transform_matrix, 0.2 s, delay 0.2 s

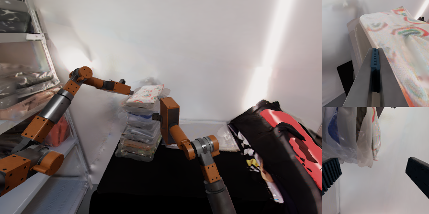R 660 1 335, 96 28 1, -1 0 100, 88. L 836 165 342, 65 -59 -48, -62 -77 12, 0. Base. Camera 49 -3 632, 90 0 -43, 0 -100 0
right matrix: -0.279 -0.006 0.960 0.660 0.960 0.000 0.279 0.001 -0.001 1.000 0.005 0.335; gripper: 0.088
left matrix: 0.443 -0.621 0.647 0.836 -0.219 -0.774 -0.593 0.165 0.869 0.121 -0.479 0.342; gripper: 0.000
base: 0.000 0.000 0.000

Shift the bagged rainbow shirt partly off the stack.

right matrix: -0.279 -0.005 0.960 0.660 0.960 -0.002 0.279 0.001 0.001 1.000 0.005 0.335
left matrix: 0.445 -0.621 0.645 0.832 -0.218 -0.774 -0.595 0.150 0.869 0.124 -0.480 0.343
